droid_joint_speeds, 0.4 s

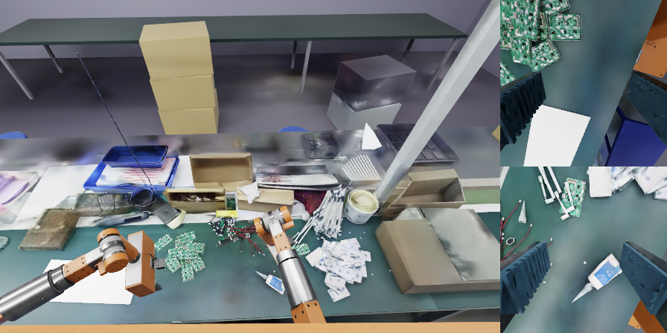R joints 115 -119 -90 -61 -46 85 79, 416 -117 131, 15 -31 -94, -90 -44 0, 61. L joints -96 -61 142 -113 -23 87 19, 341 306 140, 4 -10 -99, -96 -27 -1, 71. Torso joints 359. Base. Camera 60 -1 954, 69 0 -73, -1 -100 0

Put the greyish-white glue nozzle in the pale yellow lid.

[0.00, 0.00, 0.00, 0.00, 0.00, 0.00, 0.00, 0.31, 0.00, 0.00, 0.00, 0.00, 0.00, 0.00, 0.00, 0.20, 0.000, 0.050, 0.001, 0.000]
